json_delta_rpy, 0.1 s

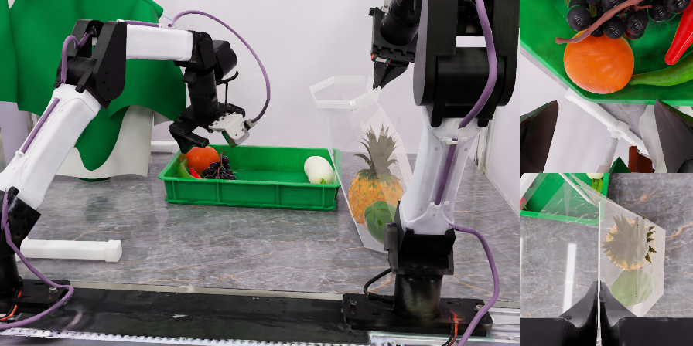R 278 -262 286, 68 20 -70, 10 -98 -18, 1. L 521 94 101, 37 -4 -93, -76 55 -33, 84. Camera -733 -149 489, 93 8 -35, 9 -100 0

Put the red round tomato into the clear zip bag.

{"right": {"grip": 0.00}, "left": {"position": {"x": 0.6, "y": -0.2, "z": -0.6}, "rotation": {"roll": -0.2, "pitch": -0.1, "yaw": 0.4}, "grip": 1.00}}
